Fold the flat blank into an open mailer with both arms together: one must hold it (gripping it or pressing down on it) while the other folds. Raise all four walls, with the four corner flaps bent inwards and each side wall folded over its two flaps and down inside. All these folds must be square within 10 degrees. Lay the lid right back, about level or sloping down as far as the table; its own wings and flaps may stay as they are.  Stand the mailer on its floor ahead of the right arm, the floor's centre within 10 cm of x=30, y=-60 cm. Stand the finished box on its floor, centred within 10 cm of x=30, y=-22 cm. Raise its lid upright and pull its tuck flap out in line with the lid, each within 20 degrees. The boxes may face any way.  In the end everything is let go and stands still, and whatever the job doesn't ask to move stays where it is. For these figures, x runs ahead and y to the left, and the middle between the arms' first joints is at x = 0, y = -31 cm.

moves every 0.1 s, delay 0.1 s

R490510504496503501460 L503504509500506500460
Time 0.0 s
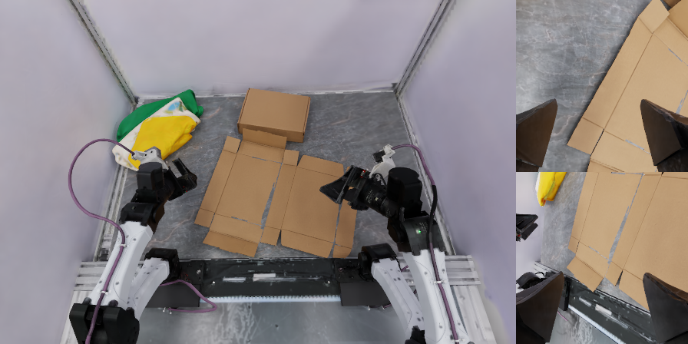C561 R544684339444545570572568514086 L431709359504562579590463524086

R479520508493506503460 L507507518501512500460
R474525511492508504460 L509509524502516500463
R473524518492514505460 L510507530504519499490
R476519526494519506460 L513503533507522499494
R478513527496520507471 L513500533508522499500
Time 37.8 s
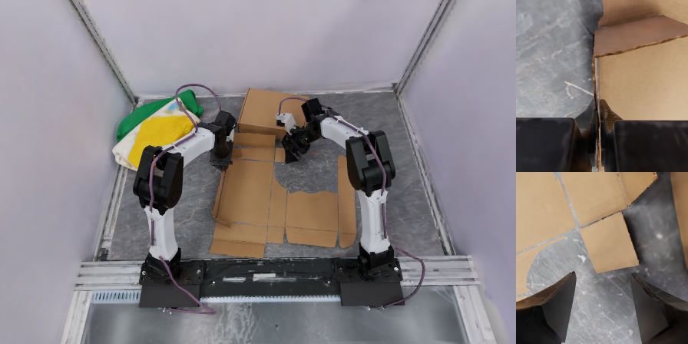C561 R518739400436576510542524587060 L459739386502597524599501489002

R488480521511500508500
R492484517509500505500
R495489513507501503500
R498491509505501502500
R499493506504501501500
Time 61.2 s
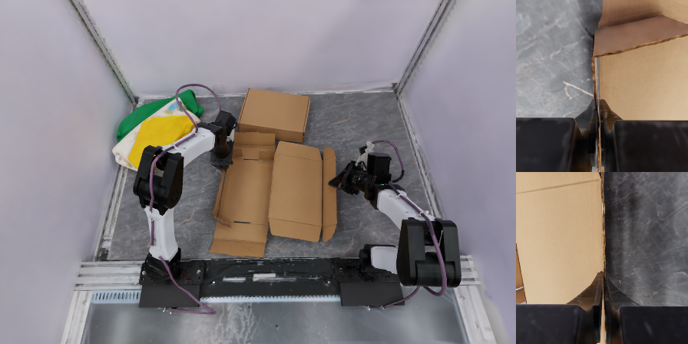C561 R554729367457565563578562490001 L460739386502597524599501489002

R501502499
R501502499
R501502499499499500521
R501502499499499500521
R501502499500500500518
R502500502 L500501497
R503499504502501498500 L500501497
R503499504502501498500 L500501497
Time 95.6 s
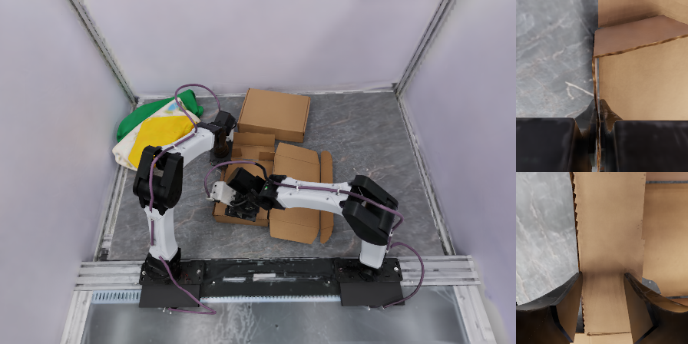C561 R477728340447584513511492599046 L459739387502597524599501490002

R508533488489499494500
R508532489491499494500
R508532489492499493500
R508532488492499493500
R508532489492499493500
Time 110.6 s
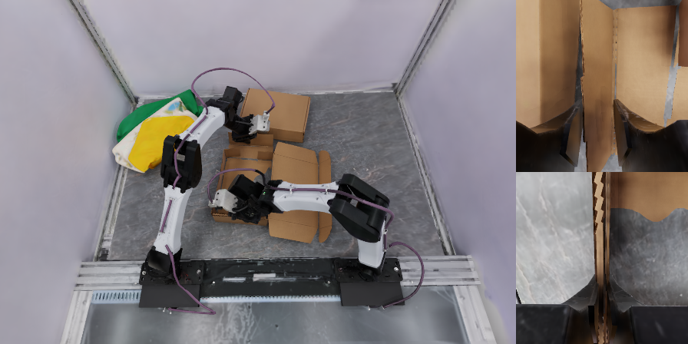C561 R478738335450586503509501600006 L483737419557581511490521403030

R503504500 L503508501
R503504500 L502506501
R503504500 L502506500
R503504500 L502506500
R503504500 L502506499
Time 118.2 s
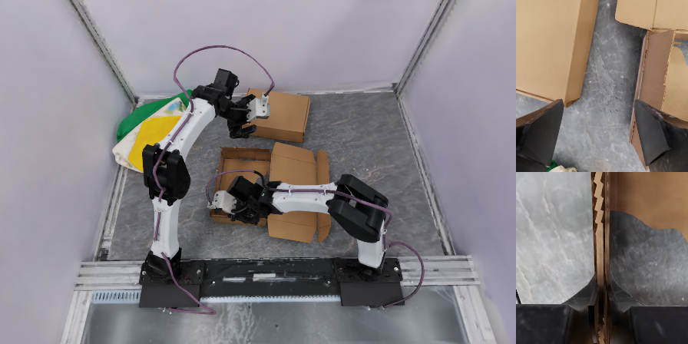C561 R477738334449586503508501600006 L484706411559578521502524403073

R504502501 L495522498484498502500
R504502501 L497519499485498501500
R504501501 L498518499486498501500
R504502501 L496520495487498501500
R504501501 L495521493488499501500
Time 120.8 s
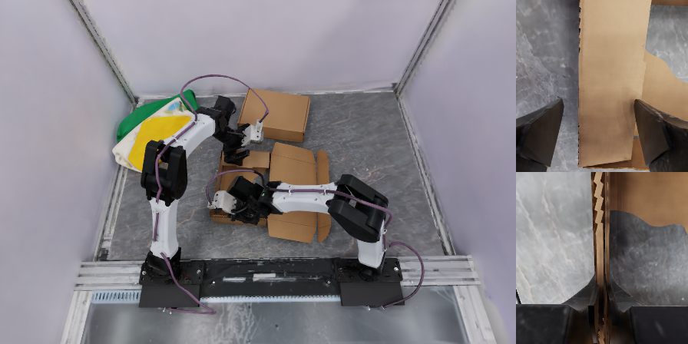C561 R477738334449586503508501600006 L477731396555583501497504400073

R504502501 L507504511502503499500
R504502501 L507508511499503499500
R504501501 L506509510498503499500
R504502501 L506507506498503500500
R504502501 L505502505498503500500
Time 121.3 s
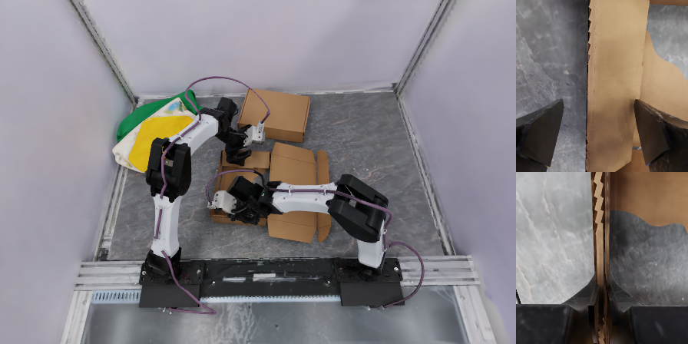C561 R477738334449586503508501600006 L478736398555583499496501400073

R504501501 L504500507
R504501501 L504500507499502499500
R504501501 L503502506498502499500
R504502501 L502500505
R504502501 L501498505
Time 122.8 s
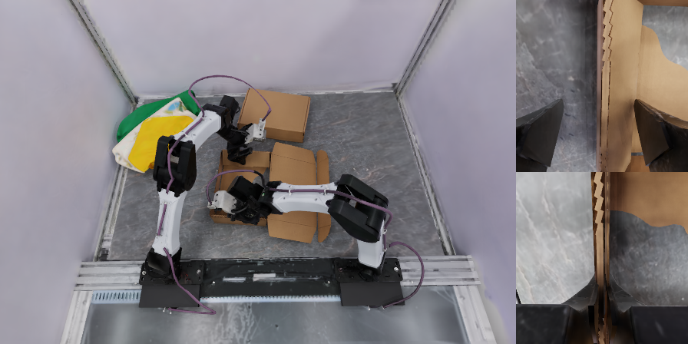C561 R477738334449586503508501600006 L479738400556583494494497400073

R504502501
R504501501
R504502501 L500501497500500500495
R504501501 L500501494500500501495
R504501501 L500501494500500501492
R504502501 L500500494501500500492
R504502501 L501498497502500500492
R504501501 L502496498502500500492
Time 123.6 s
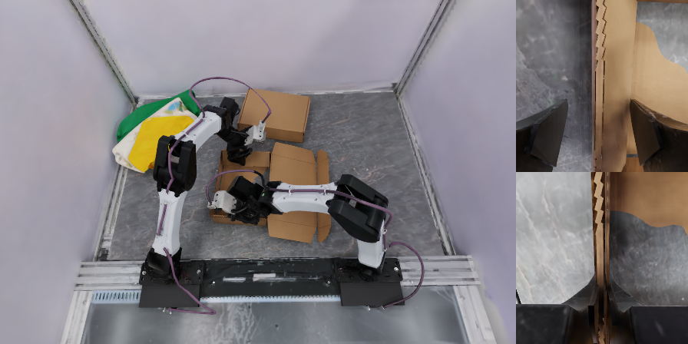C561 R477738334449586503508501600006 L479740399555583492494495400063

R504502501 L502492501503500500492
R504501501 L503492501503500499492
R504501501 L502492501503500499492
R504501501 L502492501503499500492
R504501501 L501490502503499500492
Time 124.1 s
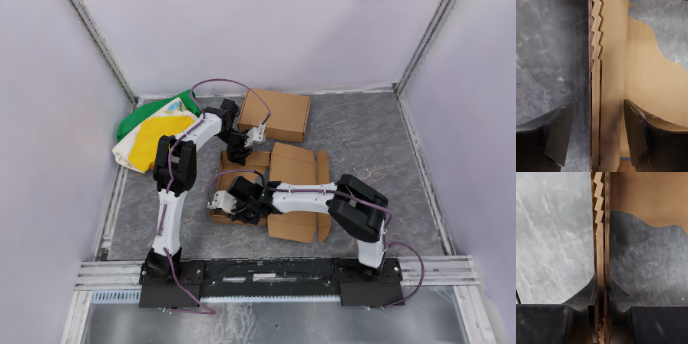C561 R477738334449586503508501600006 L479741398555583492494495400049

R504502501 L501492503503499500492
R504501501 L500497502502499500492
R504502501 L499506501500499501492
R504502501 L498512499499499501492
R504501501 L499512499498499501492
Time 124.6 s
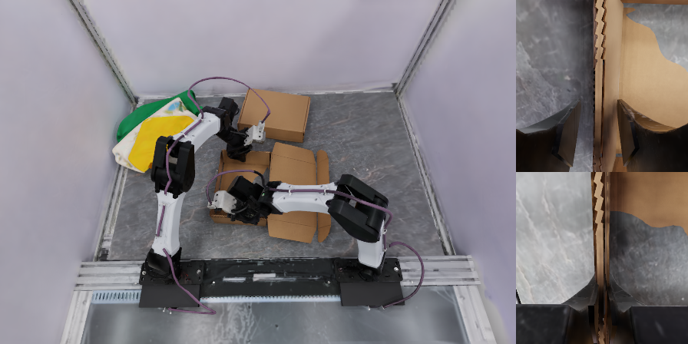C561 R477738334449586503508501600006 L479738399556582496494499400036

R504501501 L498511499498499501492
R504501501 L499508499498500501492
R504502501 L499508499498500501492
R504502501 L499508499498500501492
R504501501 L499508499498499501492
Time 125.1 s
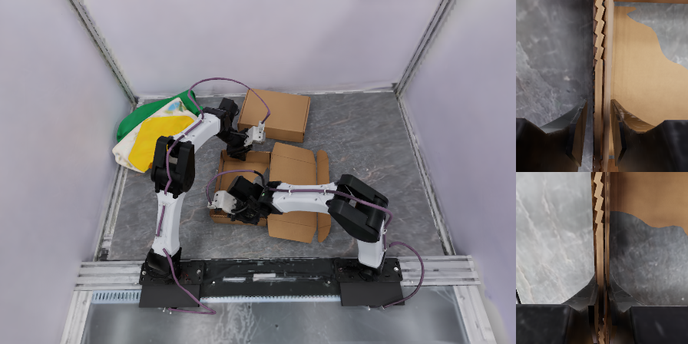C561 R477738334449586503508501600006 L479739399557582496494499400022

R504501501 L499508499498500501492
R504501501 L499508499498500501492
R504501501 L499507499498500501493
R504501501 L499507499499500501495
R504502501 L499507499499500501495
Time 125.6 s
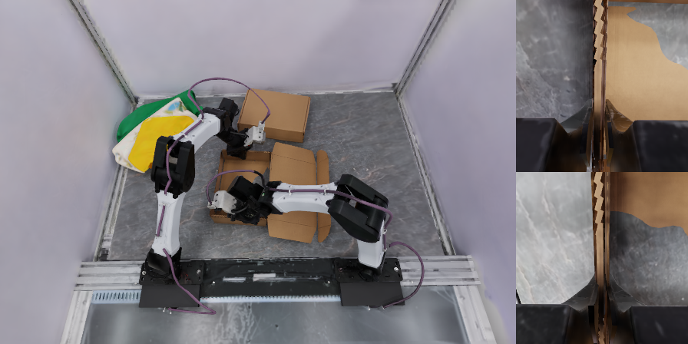C561 R477738334449586503508501600006 L479739399557582496494499400009

R504501501 L499507499499500501495
R504501501 L499507498498500501495
R504502501 L499507498498500501495
R504502501 L499506498498500501506
R504501501 L499506498
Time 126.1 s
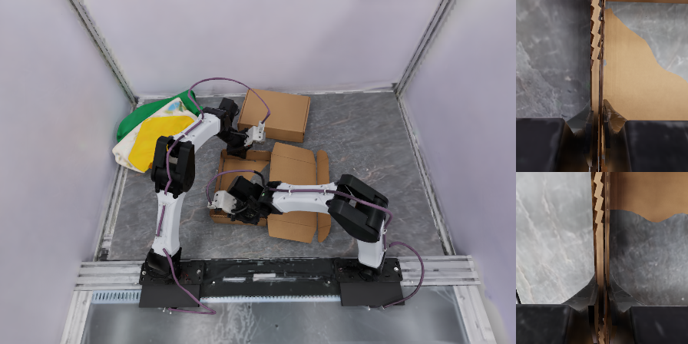C561 R477738334449586503508501600006 L479739400557582496494499400006

R504501501 L499506498
R504501501 L499506498
R504501501 L499506498
R504502501 L499506498
R504501501 L499506498
R504502501 L499506498
R504502501 L499506498
R504501501500500499490 L499506498499499501520
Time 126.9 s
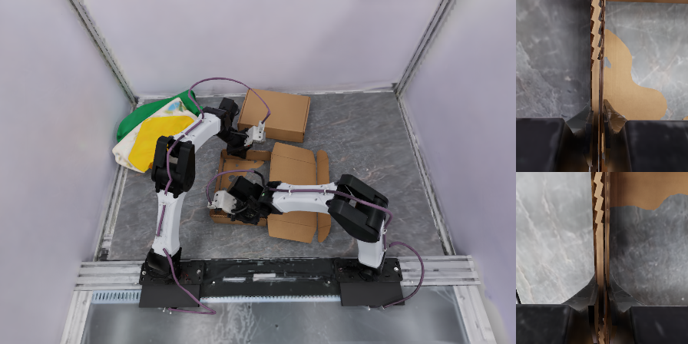C561 R477738334449586503508501600006 L479739400556582496494499400007

R504501501 L499506498499499501520
R504502501 L499504498499499501516
R504501501 L500494501
R504501501 L500490502
R504501501 L500491502
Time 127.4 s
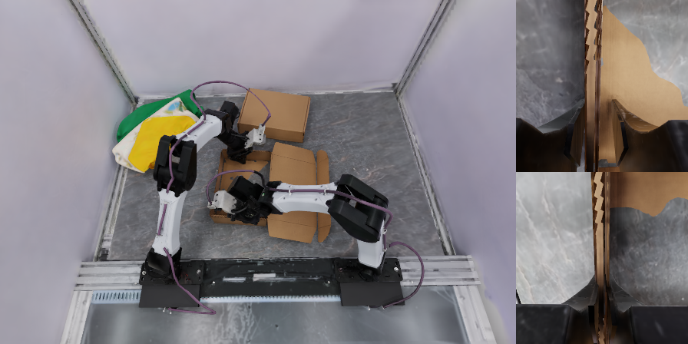C561 R477738334449586503508501600006 L479743399555583493495495400026

R504502501 L500491502
R504500501 L496477502
R504499501 L492463503
R504499501 L491460503
R504499501 L490446506503501499500
R504499501 L488438509504501498500
R504499501 L488446509504501498500
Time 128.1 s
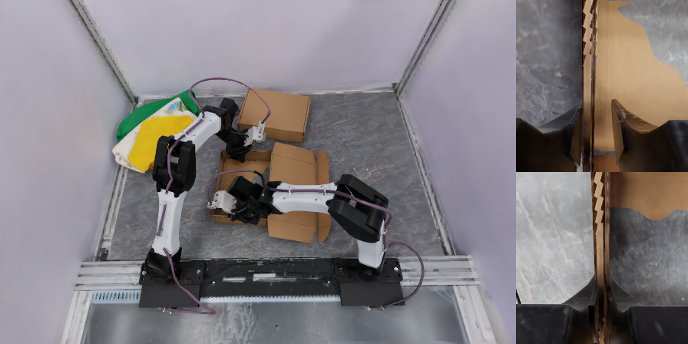C561 R477738334449586503508501600006 L478737398554584492495494400026

R519499501 L486455511504496496500
R534499501 L486465512503492494500
R539499500 L488470513503491494500
R546499499499498497494 L490472521504486491500
R544499497499496498494 L492473528506483489500
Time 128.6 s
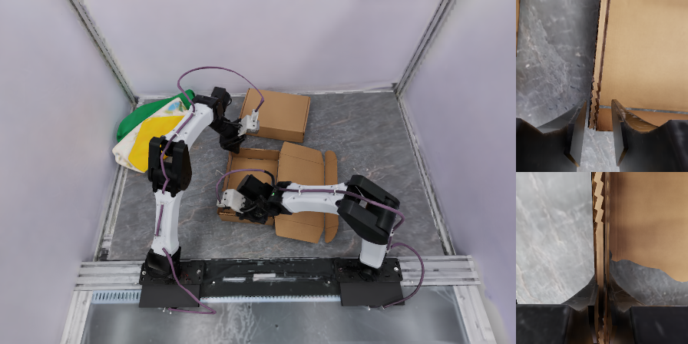C561 R485739336449586506511500599007 L473729402555583497502495400026

R538498495498495499494 L495474527506485489500
R542498493498495499494 L495475530506484488500
R542498492497494499494 L496475533507483487500
R538498491497494500494 L497476530506484487500
R540498491497494500494 L496476531507483487500
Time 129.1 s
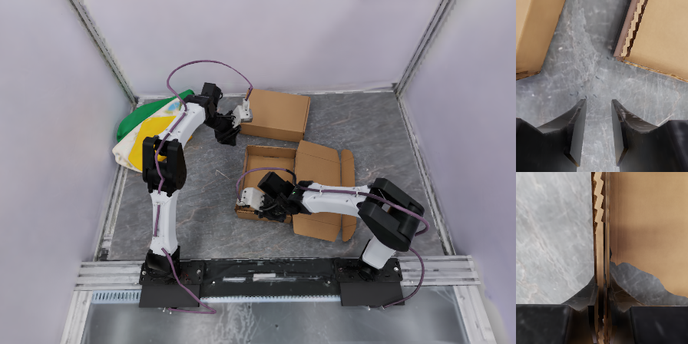C561 R500739337450586507512499599007 L469728411559580511521498402026

R541497490497493500494 L495473534508482487500
R536497489497493500494 L497472532508485488500
R539497489497493500494 L496470535509484487500
R539496489497493501494 L494469537509483487500
R535496489497493501494 L494472533508484488500
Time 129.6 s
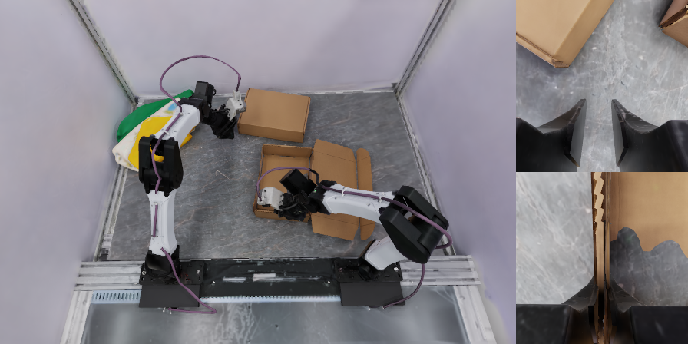C561 R515739338451587507511499599006 L467727419561575526541498409026

R538496489497493501494 L493473534508483488500
R537496489498492502494 L493474536509482488500
R532495490498492502494 L494476533509484490500
R535495489498492502494 L494479538509484491500
R535495490499491502494 L493482543509485492500
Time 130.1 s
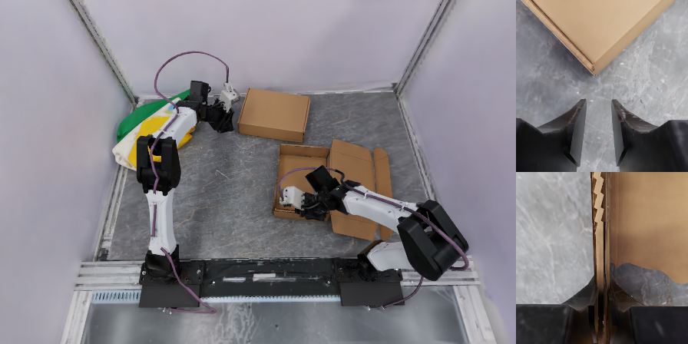C561 R532740337452588505511500599006 L465726428562568540558496418026

R530494492499492503494 L493485541508487493500
R531494492500492503494 L496496547507491495500
R529494493500491503494 L498508549506494497500
R527493494501492504494 L500515549505496498500
R518493495502492504494 L498515534503497499500
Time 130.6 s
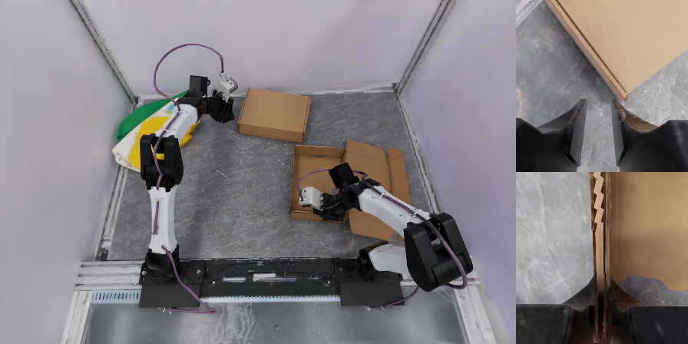C561 R547740336453588502510503599006 L466725440560562551566497425026

R512493496502492504494 L498511528
R509493498503492504494 L498505523
R510493499503493504494 L499502526503499499500
R509493500503494504494 L498506521
R506493502503495504494 L498510516
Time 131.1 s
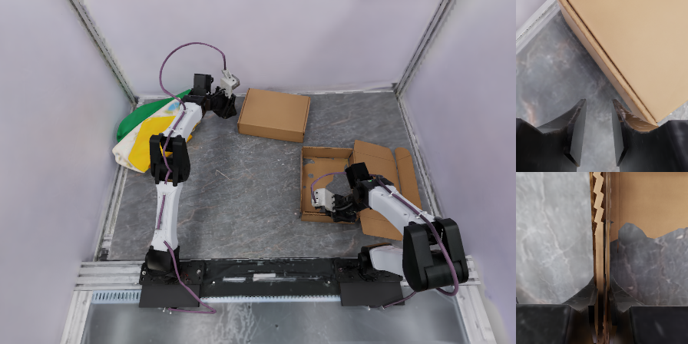C561 R554740335452588500507503600006 L467729449560560553567498426026

R504493503503496503494 L497511512
R503493504503496503494 L497508512
R503493504503497503494 L498506513
R503493505503497503494 L498505513
R503493506503497503494 L498505511
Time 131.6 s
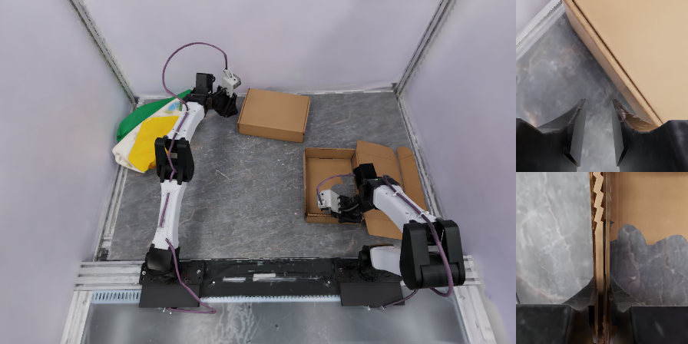C561 R558740334451587499504504600006 L467732453560560553567498426026

R500492506503497502494 L497506507
R499492507503498502494 L496504504
R498492507503498502494 L496502503
R498493507503498501494 L497500505
R498493507503499501494 L497499506
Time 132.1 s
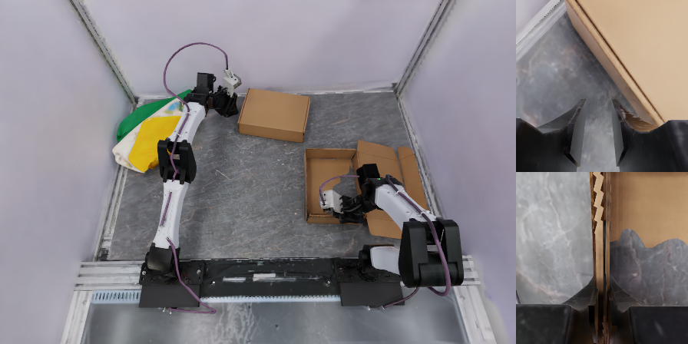C561 R559740334450587498503504600006 L467734454560561552567497426026

R497492507503499502494 L497499505
R497492507503499502494 L497502503
R497493507503499501494 L496502501
R497493507503499502494 L497502501
R496493508503499502494 L498502501
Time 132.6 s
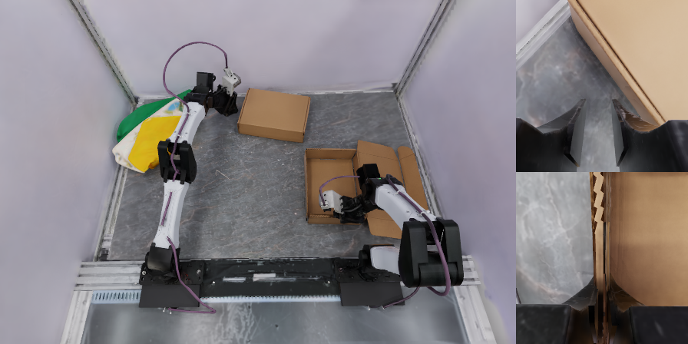C561 R560740333451587498503504600006 L467733455560560553567498426026

R496494508503500502494
R496495508504500502494
R496496508504500503494 L502498500
R496496508504500502494 L502496500
R496496508504500502494 L502495500
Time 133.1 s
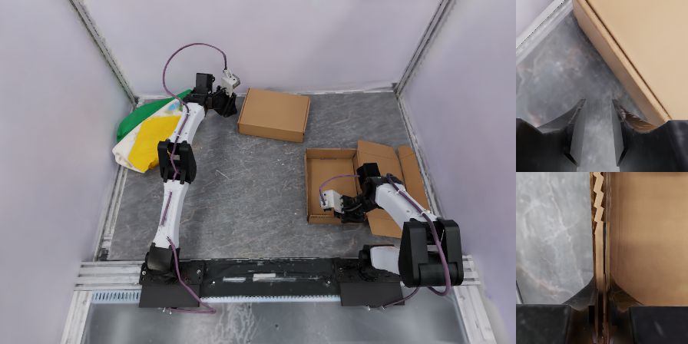C561 R560739333452588497502504600006 L466735455559561553568497427026

R496496507504500502494 L502496500
R497497507504500502494 L501496500
R497498505503500502494 L501496500
R497498504 L501496500
R497499503 L501496500
R498499503 L501496500
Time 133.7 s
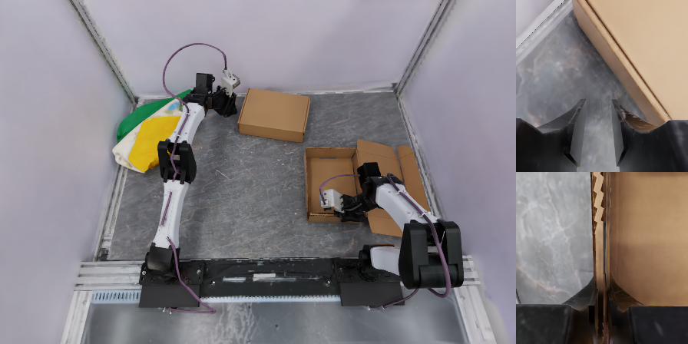C561 R560739334451587499502503600006 L466735455559561553568497427026

R498499502 L501496500
R498499501 L501497500
L501497500
L501496500
L501496500
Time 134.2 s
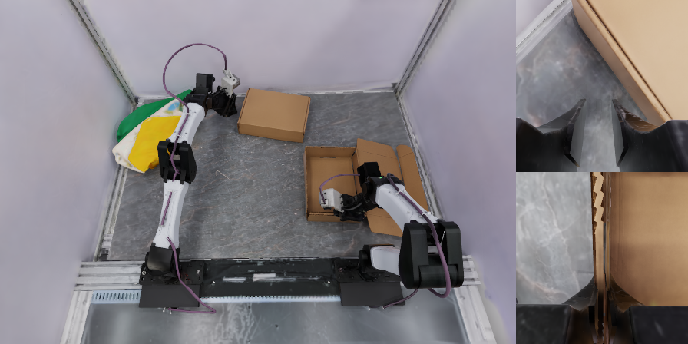C561 R559738335450587500503502600006 L466735455559561553568497427026

L501495500
R500500499500500500520 L501495500501500500474
R500500499500500500520 L501494501501500500474
R500500499500500500518 L501493501501500500483
R501501499 L501491501
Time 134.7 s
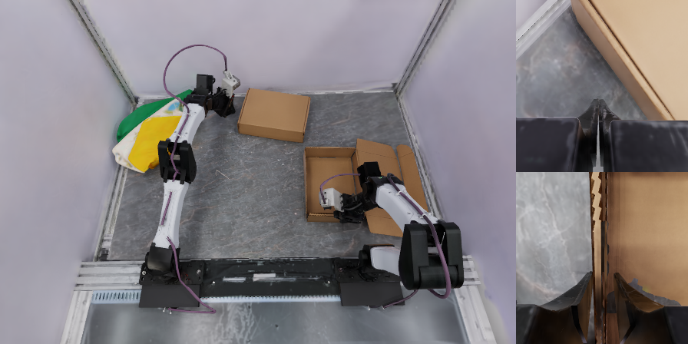C561 R559738335450586501503501600024 L466736455559561552568497427000

R501502498 L501491501
R501502498 L501492501
R501502498 L500493501
R505487498 L500495500
R508473498
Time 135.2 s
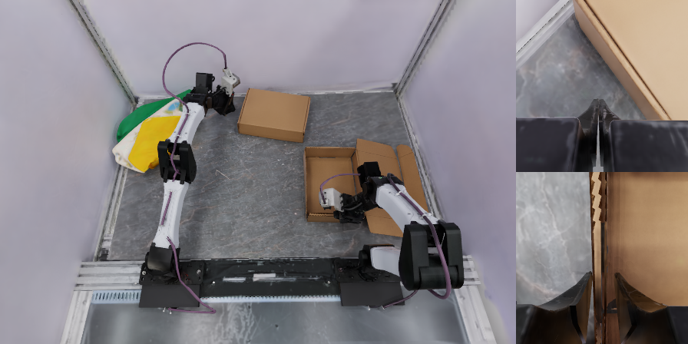C561 R559738335450586501503501600025 L466733456559560554568498427000

R509468499 L500505497
R510463500498500500500 L499506498
R509463497496501500500 L499505499
R507472496495500500500 L499505499
R501479506496506502500 L500504499
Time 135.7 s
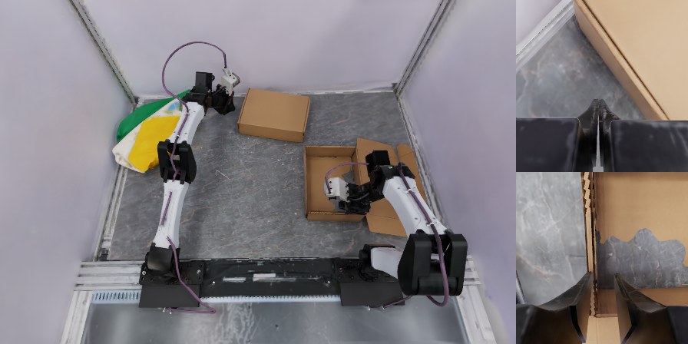C561 R561724340450586505505496600025 L466733455559560553568498427000

R495486514495511504500 L500504500
R493487522495514505500 L500504500
R490485532497518506500 L500504500
R488486537498519507500 L500503500
R486487540499519507500 L500503500
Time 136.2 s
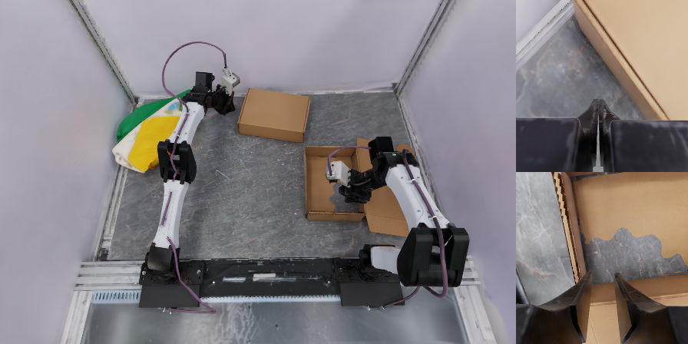C561 R560717347448585510517499599025 L466733455559560553568498427000

R486486544500520507500 L499503500
R486486546500521507500 L499503500
R487485546501521507500 L500503500
R488487548501521507500 L500503500
R489489550502522507500 L500503500
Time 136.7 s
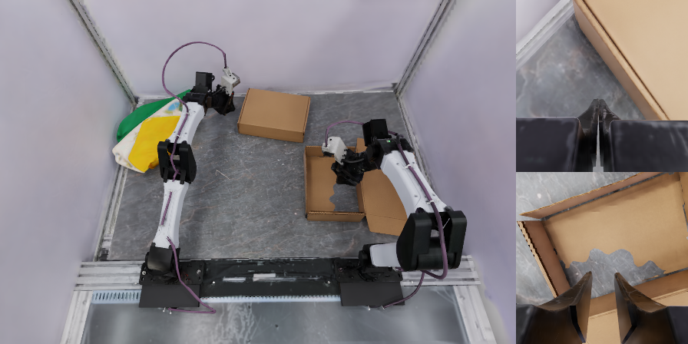C561 R554712362445581522538500593025 L466733455559560553568498427000

R490492549502521506500 L499503500
R491494551504523505500 L500503500
R493496555506526504500 L500503500
R498498544506522502500 L500503500
R499499548507524502500 L500503500
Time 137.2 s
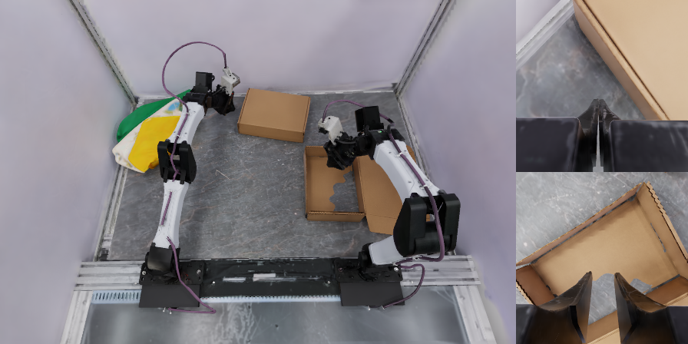C561 R549709377445576535557504582025 L466733455559560553568498427000

R500500552509526503500 L500502500
R501501545508521502500 L500502500
R501503549509523502500 L500502500
R502503552510525502500 L499502500
R502503545509521501500 L500502500
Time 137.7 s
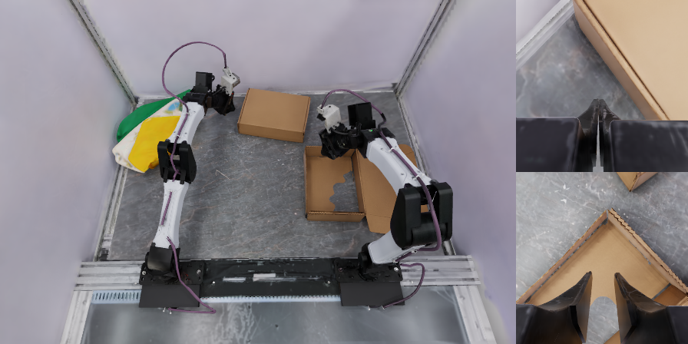C561 R546710389452572550574503567025 L466733455559560553568498427000

R501503549510523502500 L500502500
R502501553511526502500 L500502500
R503498546511522501500 L500502500
R503499551511524502500 L499502500
R504498554513527503500 L500502500
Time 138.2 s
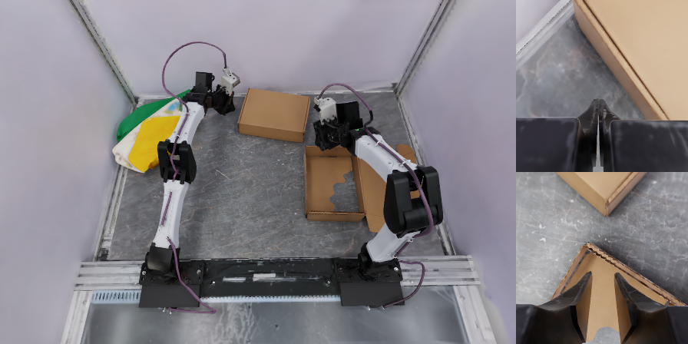C561 R544715401462569562587503550025 L466733455559560553568498427000

R505495548512523502500
R506500549511521502500
R509503550511520501500
R509500548511518501500
R511508548510514500500
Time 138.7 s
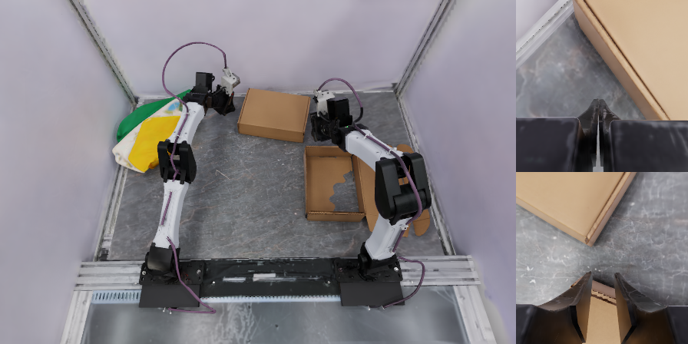C561 R543718414474565572595503532025 L466734455559561553568498427000

R512512545508510500500
R513512548508507499500
R514509539507506499500
R516507534507506499500
R516504530507505499500
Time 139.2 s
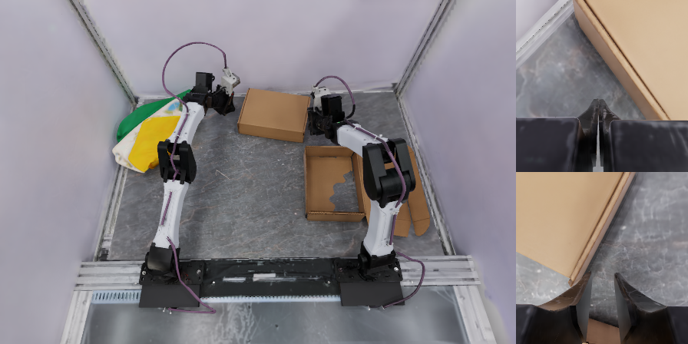C561 R543726425477564574596503527025 L466734455559561553568498427000

R515502532508505499500
R515504530507504499500
R514504525506504498500
R513502522506503498500
R512500521506503498500
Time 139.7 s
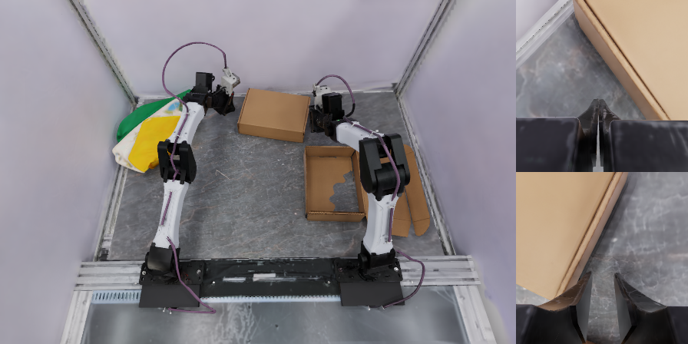C561 R544730431479563575597504525025 L466734455559561553568498427000

R512499521506503498500
R513500521506503498500
R513501520506503498500
R513500518506503498500
R512498516506503498500
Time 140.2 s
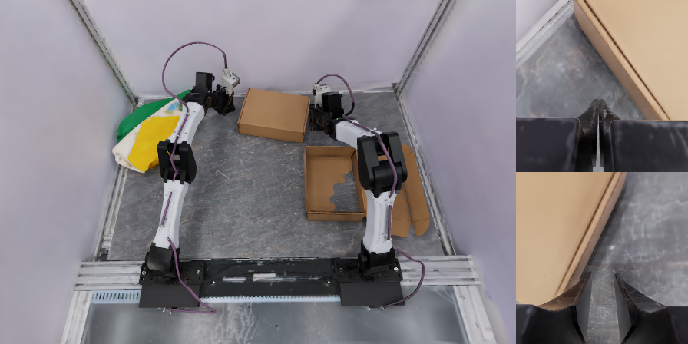C561 R545732434479563575597504524025 L466734455559561553568498427000

R512496514506503498500
R511494514506503498500
R511494514506503498500
R511495514506503498500
R511496512505502498500
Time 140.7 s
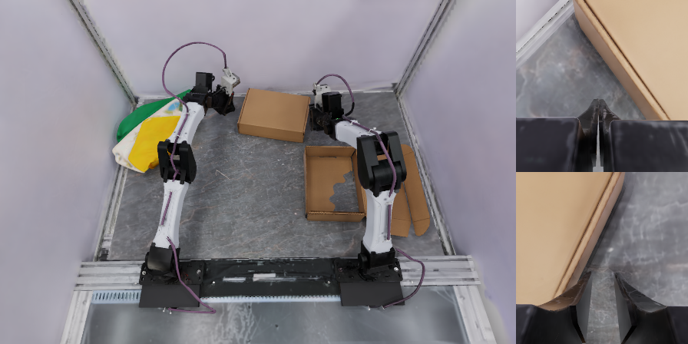C561 R545732436479562576597504524025 L466734455559561553568498427000

R508498508504502498500
R505499504502501498500
R502499502
hold
hold
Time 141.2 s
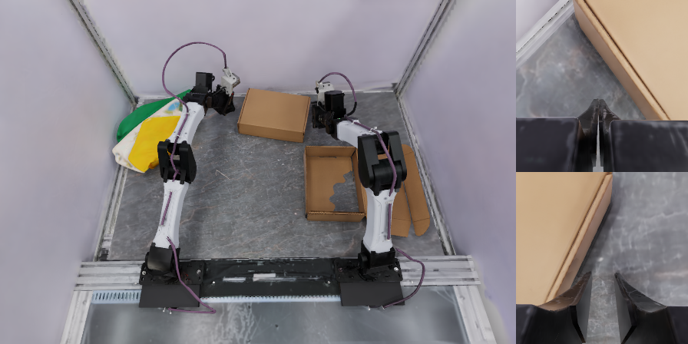C561 R548731438481559579597502523025 L466734455559561553568498427000

hold
R499501499
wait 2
R500501498
R500502498
R500502498
R494508503499500500475 L507506501501499500500
R490513507499499500475 L513512501501498499500
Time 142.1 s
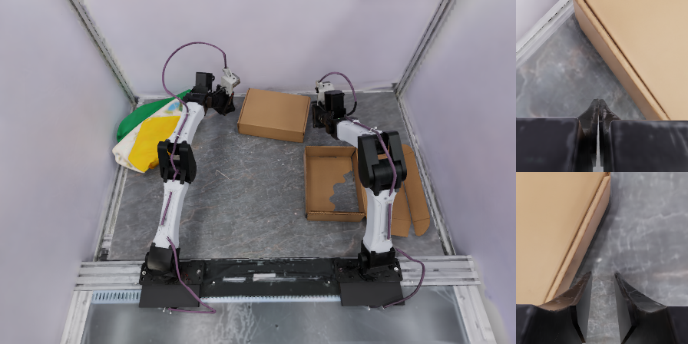C561 R548731439481558579597501522021 L466734455559560553568498427000

R491513507499500500484 L512513501
R487513506 L516508499501497500500
R484509505500499501500 L519495503504497499500
R483504508 L518496502503497499500
R483501506 L516490501503498499500
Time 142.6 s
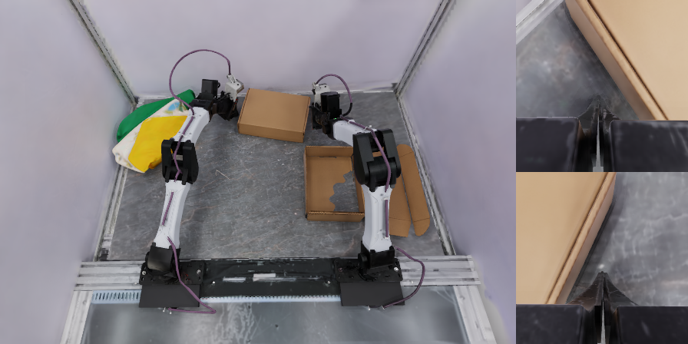C561 R546737441482560578597500523000 L470742455557561554570497429000

R485500505 L513487500503499499500
R486498503 L511489499
R485498503 L510489498
R485499502 L511488497
R485500502 L513488496
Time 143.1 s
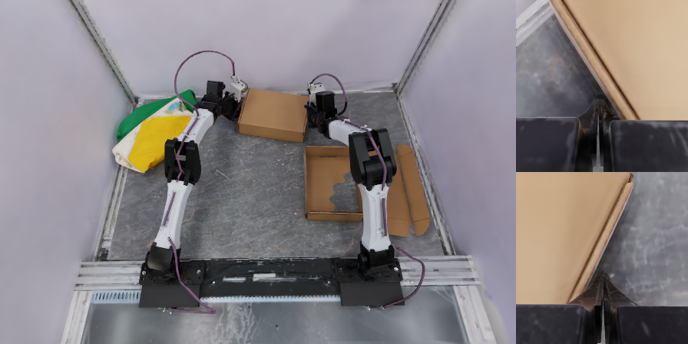C561 R542737443481559578597500524000 L473743456557560556571498430000

R488500500 L511488495
R490500499 L509488496
R490501497 L508488495
R489501497 L508488495
R489501497 L508488495
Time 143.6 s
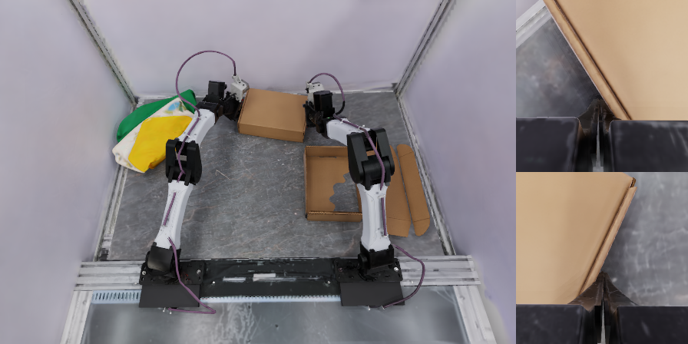C561 R541737444482559579597499523000 L474743456556560557572498431000

R489501497 L508488495
R490501497 L508488495
R491501498 L508489495
R491500498 L508489495
R491500498 L508489495
